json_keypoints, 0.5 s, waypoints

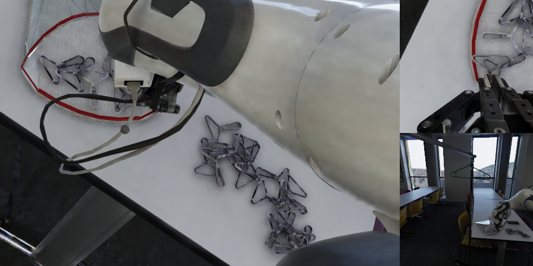R 678 -154 50, 6 -2 -100, 99 -11 6, 9. Camera 302 210 696, 38 -52 -76, -22 -85 47
{"arm": {"points": [671.2, -151.1, 169.5, 663.6, -152.4, 48.9, 692.6, -155.6, 50.6]}}

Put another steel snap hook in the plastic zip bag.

{"arm": {"points": [691.4, -159.6, 145.6, 690.2, -159.9, 25.0, 712.2, -162.9, 26.9]}}
